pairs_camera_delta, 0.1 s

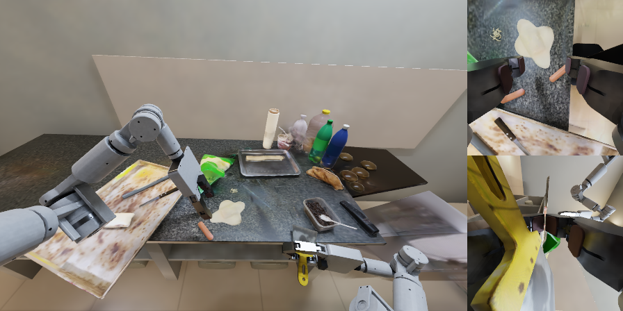R 208 397 678, -98 -14 12, 4 -79 -61, 10. L -110 225 719, 30 76 57, 0 60 -80, 102. Base. Camera 724, 4 -80 -60

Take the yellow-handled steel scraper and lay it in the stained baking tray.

R: position x=-6 y=-3 z=-2 rotation rx=-1.3 ry=-0.2 rz=+0.2 grip=-1 | L: position x=+0 y=+0 z=+0 rotation rx=+0.0 ry=+0.0 rz=+0.1 grip=-1 | base forward=+0 left=+0 turn_left=+0.0
